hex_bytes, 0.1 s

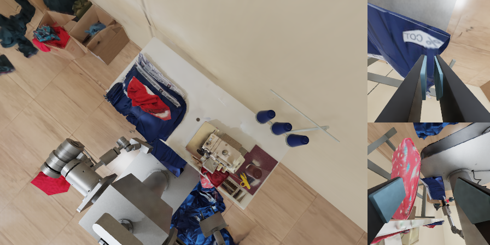R 157 1379 -445, -25 84 48, -89 1 -47, 70. L -279 1527 3, 22 97 11, -87 14 47, 9. Camera 1308, 0 99 11, 100 0 0

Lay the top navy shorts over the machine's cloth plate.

7ED7EE7C3800800800266800800800800800800FFF
